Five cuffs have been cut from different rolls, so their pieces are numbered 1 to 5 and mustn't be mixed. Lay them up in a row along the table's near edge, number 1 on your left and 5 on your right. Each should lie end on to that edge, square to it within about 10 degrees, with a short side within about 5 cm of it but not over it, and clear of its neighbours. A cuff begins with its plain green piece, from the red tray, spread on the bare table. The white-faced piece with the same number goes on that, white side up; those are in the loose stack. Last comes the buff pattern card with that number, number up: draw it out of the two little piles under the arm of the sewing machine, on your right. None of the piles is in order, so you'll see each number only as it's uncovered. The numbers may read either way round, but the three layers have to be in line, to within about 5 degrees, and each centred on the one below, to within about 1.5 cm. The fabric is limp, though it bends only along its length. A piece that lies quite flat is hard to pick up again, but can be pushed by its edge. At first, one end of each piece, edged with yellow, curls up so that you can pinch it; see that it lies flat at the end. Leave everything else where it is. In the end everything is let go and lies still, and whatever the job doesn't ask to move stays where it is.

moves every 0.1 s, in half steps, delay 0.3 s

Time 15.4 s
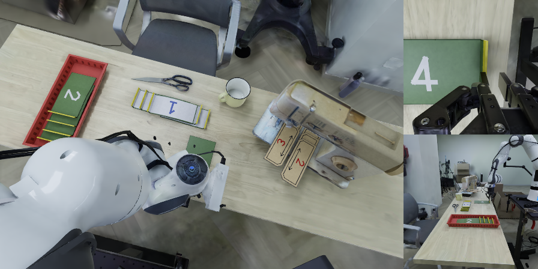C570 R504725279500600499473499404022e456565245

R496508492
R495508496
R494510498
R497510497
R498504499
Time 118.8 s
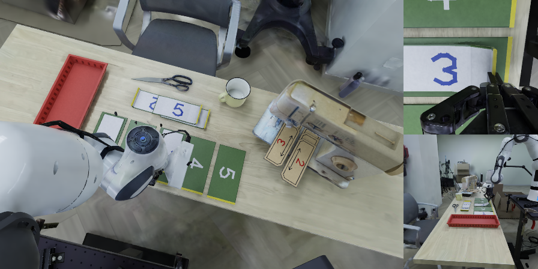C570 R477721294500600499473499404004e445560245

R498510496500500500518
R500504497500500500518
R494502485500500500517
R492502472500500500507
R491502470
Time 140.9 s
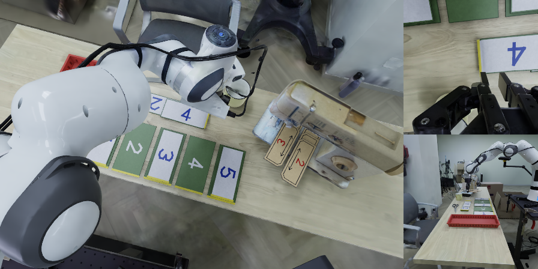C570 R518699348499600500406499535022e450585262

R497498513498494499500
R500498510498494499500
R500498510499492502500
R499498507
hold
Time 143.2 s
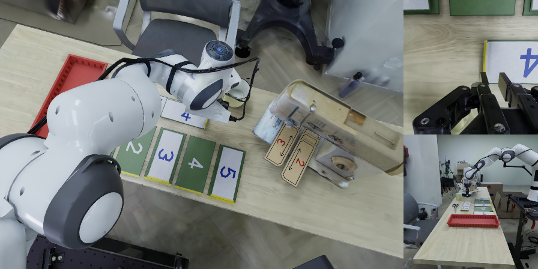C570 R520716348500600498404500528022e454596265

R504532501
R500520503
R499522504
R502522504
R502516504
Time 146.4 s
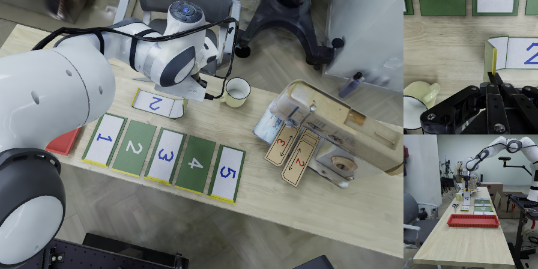C570 R497685355500600500404500527004e441576259

R503468487499516502496
R508482484500526500496
R510486485500536500496
R512488482500540500496
R515492482500538500496
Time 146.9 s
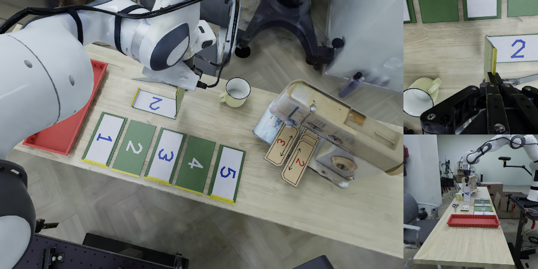C570 R496674353499600499408500538004e438569256

R518494478500538500496
R518494478500538500496
R518494478500538500496
R518494478500538500496
R518494478500538500496
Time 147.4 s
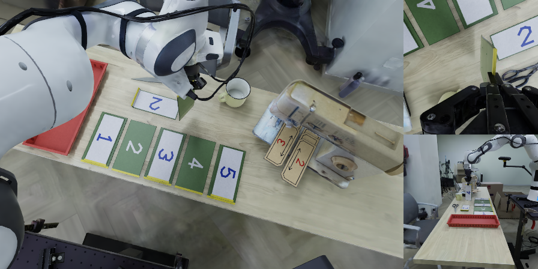C570 R500673349500600500425500566004e437567254

R519496480500540500496
R519496480500540500496
R519496480500538500496
R519496480500538500496
R519496480500538500496
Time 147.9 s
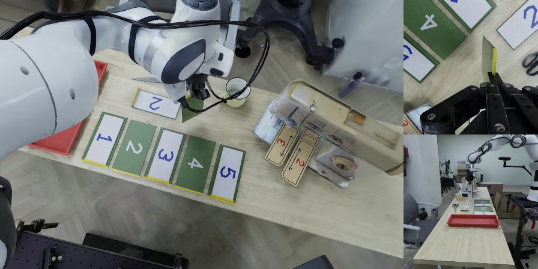C570 R506673343500600500454500589004e437566254

R519496480500538500496
R519496480502538501496
R518496481502536501496
R515496482500532500496
R510496488500524500496
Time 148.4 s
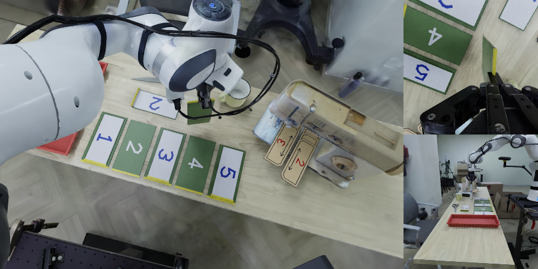C570 R512673337500600500492500600004e437566253

R506496492500518500496
R508496491500518500496
R509498489500520500496
R502498494499512502496
R504496495499512502496
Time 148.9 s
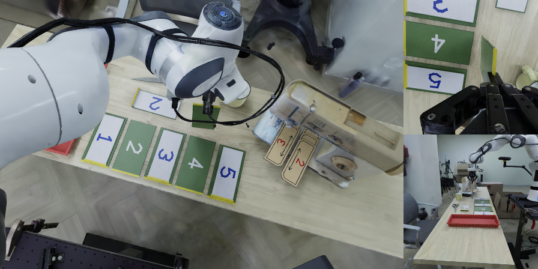C570 R516673334500600500515500599004e438566253

R508496494500516500496
R508494494500512500496
R500496497
R494496501
R497496500
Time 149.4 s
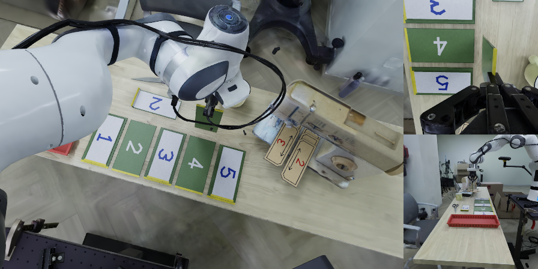C570 R518673332500600500527500596004e438566253

hold
hold
hold
hold
hold
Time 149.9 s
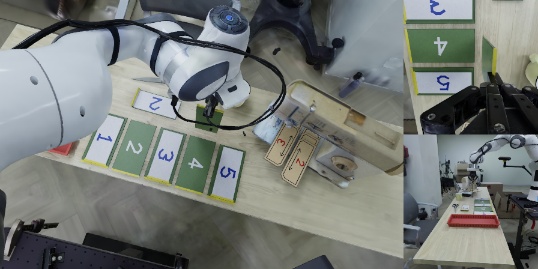C570 R518673332500600500527500596004e438566253

hold
R500520497
R499542494
R500558490
R500554490
R495538475
R491528461
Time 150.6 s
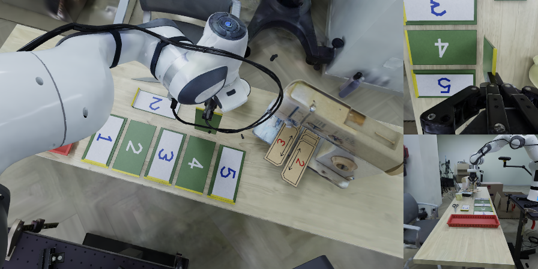C570 R517679330500600499528501596004e437567254

R485530446
R482532441
R483534442
R485534446
R483536445
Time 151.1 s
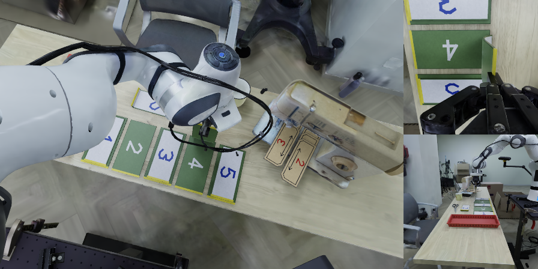C570 R515688320499600499528501596004e437565253

R483540445
R484544448
R487544450
R487546450
R487548453
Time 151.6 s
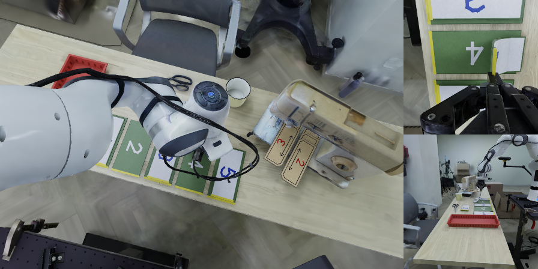C570 R511698305499600499528501596004e436562250

R486550454
R489552457
R491552461
R493550468
R494542476
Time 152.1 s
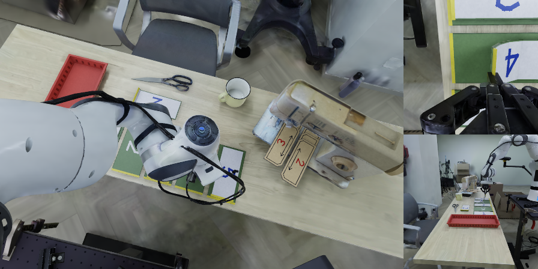C570 R507711292499600499528501596004e438564251

R496538483
R495528491
R498524493
R499518494
R499516494
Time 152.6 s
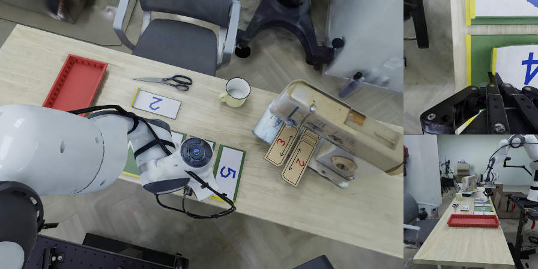C570 R505721286499600499528501596004e441567253

R500510497502498501518
R500504500500498500518
R496502486501500498517
R492504472500500500507
R490504468
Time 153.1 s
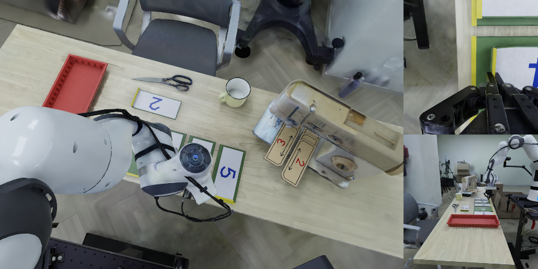C570 R505724284499600500527501596010e443569254

R494506482
R495512491
R495514491
R499512492
R499512494
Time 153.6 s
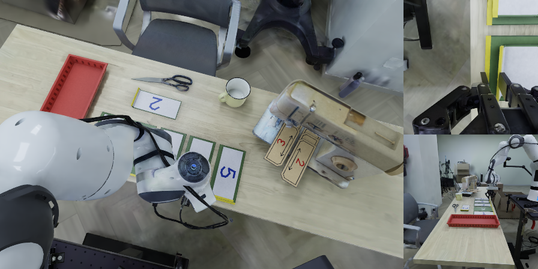C570 R503725279499600500527501596022e444568253

R498516496
R500516497
R500510500
hold
hold
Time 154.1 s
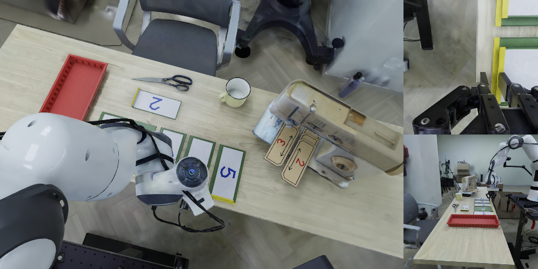C570 R503728277499600500527501596022e445569254

hold
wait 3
R493482512501494498500
R486460523501488498500
R469440547500476500500
R456438562499466502500
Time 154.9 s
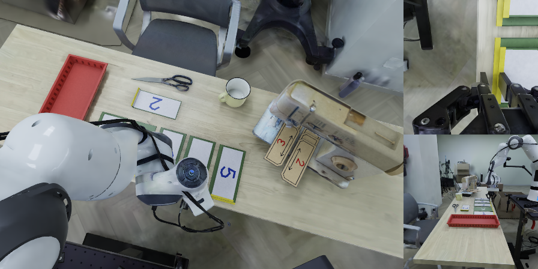C570 R503728278499600500526500597022e444568253

R453440573497462500500
R455440570498462499500
R458440566498464499500
R459442565499466502500
R464454556497470500500
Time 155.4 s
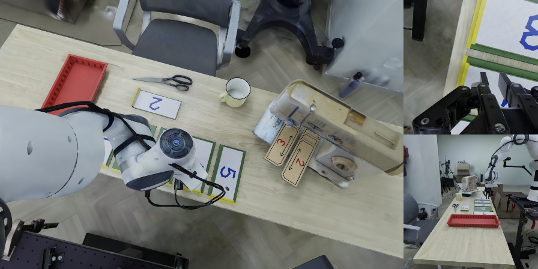C570 R493712295500600500495499600022e435561249

R471464551498474499500
R472470547498476499500
R468478551500476500500
R467482556499474502500
R467488556498474499500
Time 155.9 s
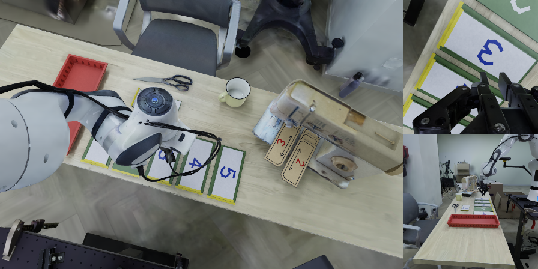C570 R483701311500600500468500595022e429557246

R466496557498474499500
R464500559498474499500
R467504558499476502500
R469502560500476500500
R467500558500476500500
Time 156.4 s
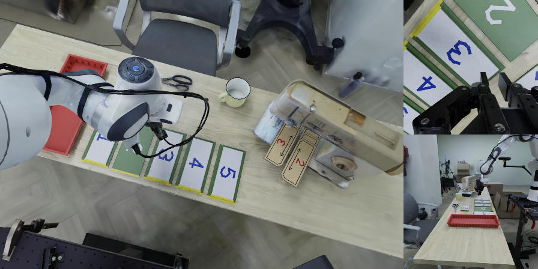C570 R473698326499600500446500584022e426559248

R466502557498476499500
R467502558497474500500
R467502561498474499500
R469500560500476500500
R467500558500476500500
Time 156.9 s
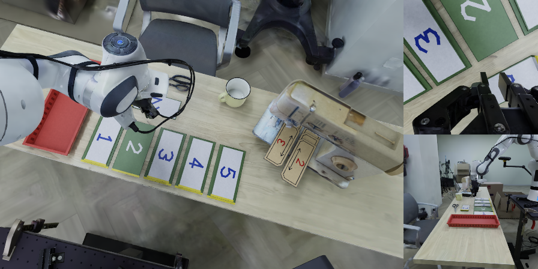C570 R464698341499600500428500569022e424565254

R467502558499476502500
R467502561498476499500
R467502561498476499500
R471502554500478500500
R482500534499486502500
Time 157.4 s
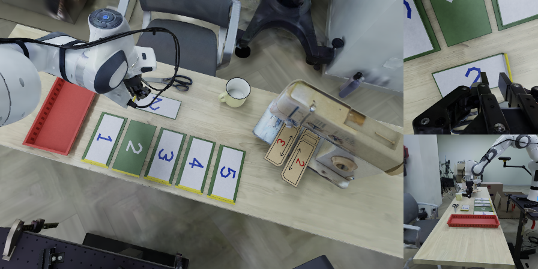C570 R455698357499600500414500551022e423572259

R488500527500488500500
R485500527498486499500
R483502527498488499500
R489502522498492499500
R497500513
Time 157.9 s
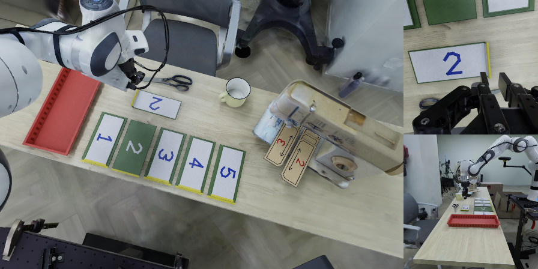C570 R449698367499600500407499537022e423579263

R497500510500496500500
R497502510500494500500
R494502513500494500500
R493500512498494499500
R493500512
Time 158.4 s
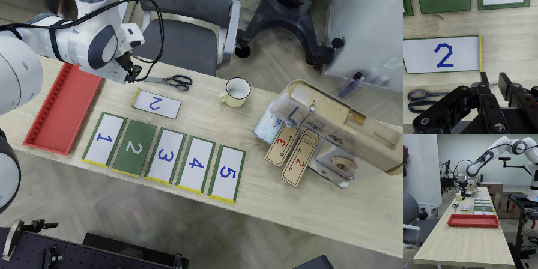C570 R447698371499600500405500532022e422583265

R494500511500496500500
R499502507
hold
hold
hold
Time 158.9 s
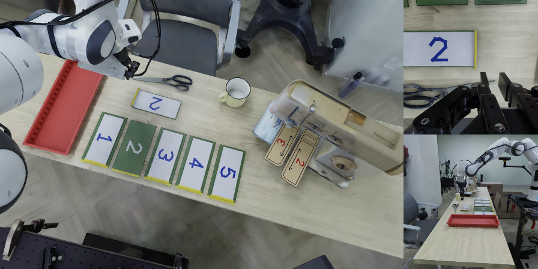C570 R445698374499600499404500528022e423585266

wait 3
R505524494
R509546489
R513568485
R513568485
R511562486
R509556489
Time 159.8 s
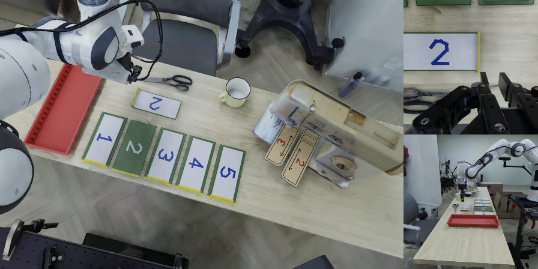C570 R447706372500600499404500528022e423588268

R506548492
R503530497
R501524498
R500522500
R500526500
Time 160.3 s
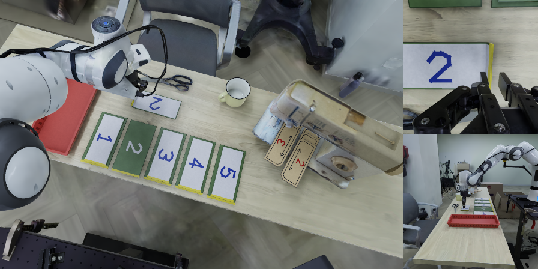C570 R449720369500600499404500528022e425594270

R502520501
R499512502
R499512502
R499514502
R502516501
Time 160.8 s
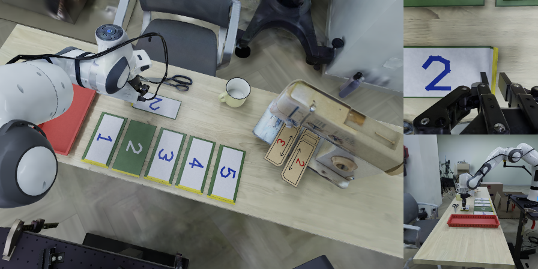C570 R450725368500600499404500528022e425598271

R502510501
hold
hold
R499500502500500500477
R497500500500500500477
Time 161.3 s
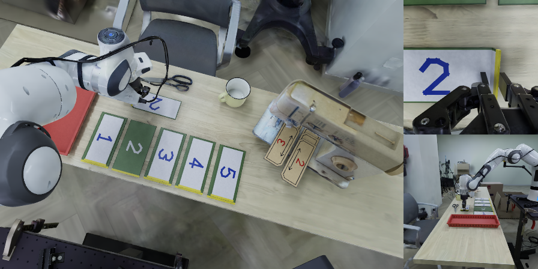C570 R450728369500600499404500528022e425600271

R498502499500500500481
R500502500500500500491
hold
hold
hold
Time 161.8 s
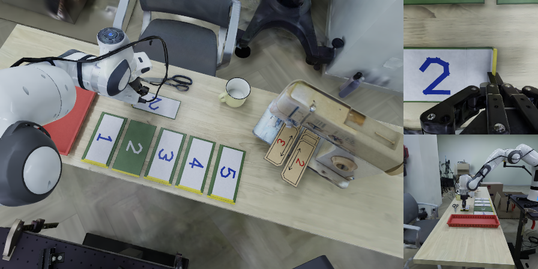C570 R449728369500600499404500528004e425599271

hold
R504476498
R508450496
R516414493
R525396489
R542398483
R553404479
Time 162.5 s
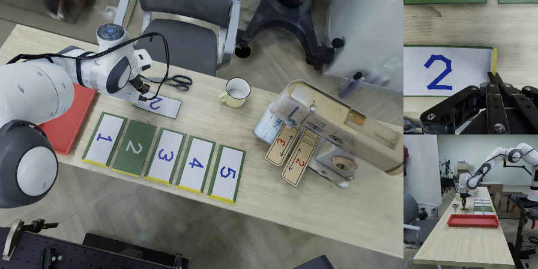C570 R451719369500600500404500528004e426594269

R566410477
R570412475
R563412477
R556410479
R534416484
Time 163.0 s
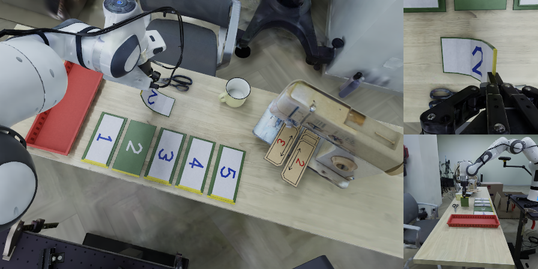C570 R467694365500600500404500528004e430579263

R520428485
R503454487498494499496
R496472486498488499496
R493486486500476500496
R492490488500466500496
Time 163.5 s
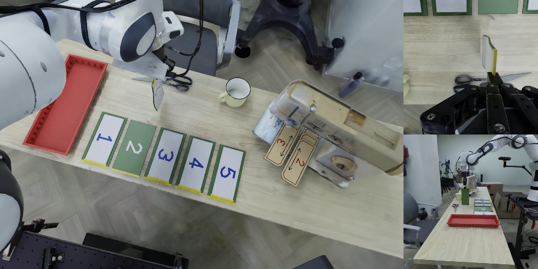C570 R476675361500600499404500526004e433570257

R492492488500462500496
R490492490500462500496
R489492488500462500496
R489494488500462500496
R486496486500462500496
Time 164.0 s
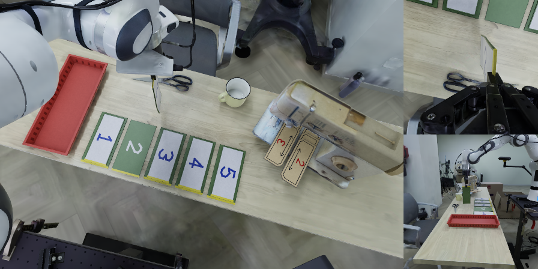C570 R474673359500600499400500496004e433566254

R485496487503462500496
R486496486503462500496
R486496486500462500496
R484496484500462500496
R485496487500462500496
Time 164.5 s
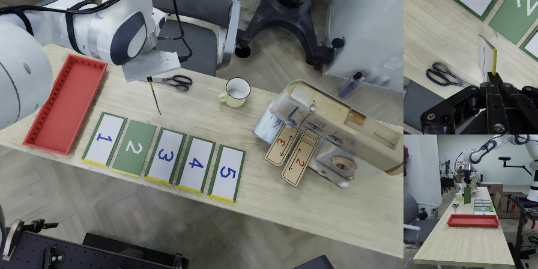C570 R470673356500600499408500461004e433563251

R484496484500462500496
R486496486500462500496
R485496487501462498496
R486496486501462498496
R483496486500462500496
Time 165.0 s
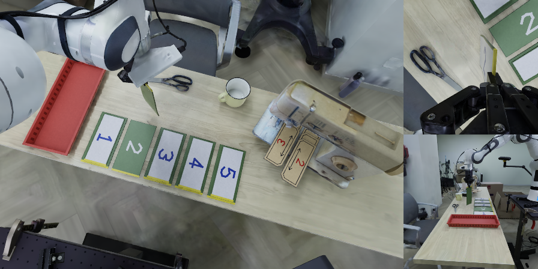C570 R466673353500600498428499431004e434560248

R486496489502464501496
R492496491502478501496
R492496491501480498496
R489496491501472498496
R489496494500480500496
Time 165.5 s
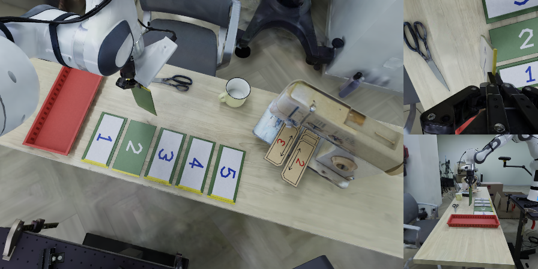C570 R463673350500600499452499412004e434558246

R495496491500482500496
R494496492500478500496
R492496494500488500496
R497494497
R501496498
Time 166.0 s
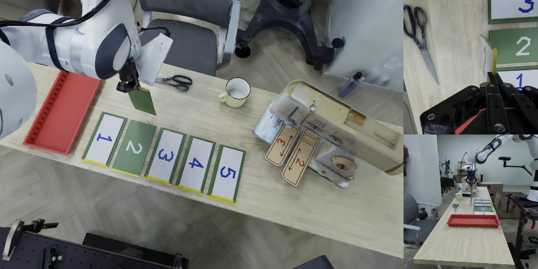C570 R461673349500600499472499404004e434556244

R498496499
R498496499
R498496499
R498496499
hold
hold
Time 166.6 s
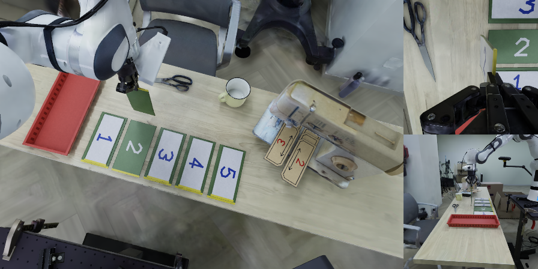C570 R461673349500600499473499404004e434556244

hold
hold
R498520496
R498540490
R496554486501498498496
R494552485
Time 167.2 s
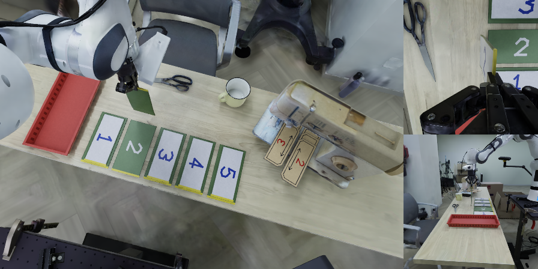C570 R460673348500600499473499404004e434556244

R492536472
R489528463
R485528449
R482532441
R485534443
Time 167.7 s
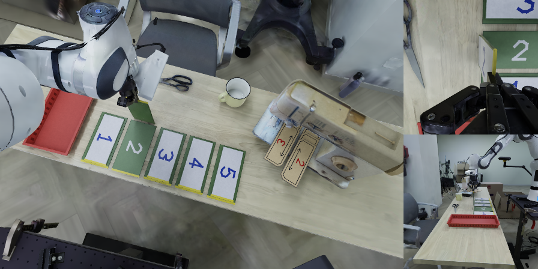C570 R459685341501600499473499404004e434556244

R487532447
R487534447
R485538446
R487542447
R487542450
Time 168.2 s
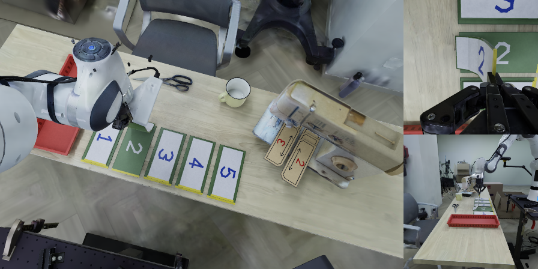C570 R455694326501600499474499404004e433553240

R488544451
R487548453
R487552456
R488552459
R491550464
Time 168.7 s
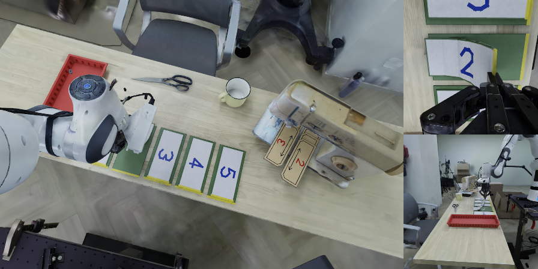C570 R451705312501600499474499404004e433553240

R492548465
R495544475
R497538482
R499530492
R501524493
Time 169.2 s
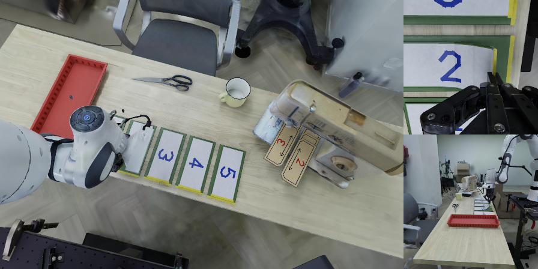C570 R448718302501600499474499404004e434557245

R501518496
R501516496
R500510497502500501518
R501504498502500501518
R498502480500500500516
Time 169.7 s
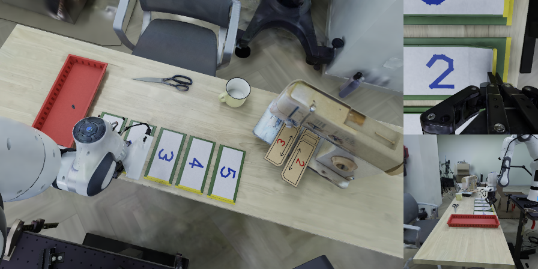C570 R448723300501600499474499404004e435560248

R492502462500500500507
R491510464
R495518478
R500524490
R501524496
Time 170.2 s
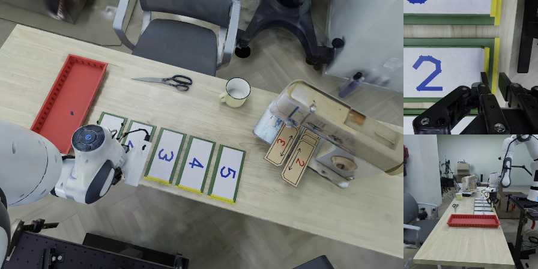C570 R446725294500600499474499403022e435561249

R503514500
R503504503
R503476505
R504450508
R509414523498500499532
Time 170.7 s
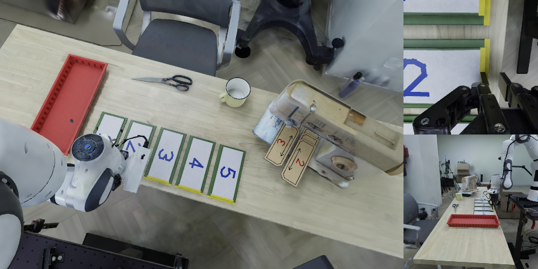C570 R445728292500600499474499404022e435561249

R514400540498500499532
R516404550498500499540
R515416544498500499540
R512458523498500499535
R502490507499500502526
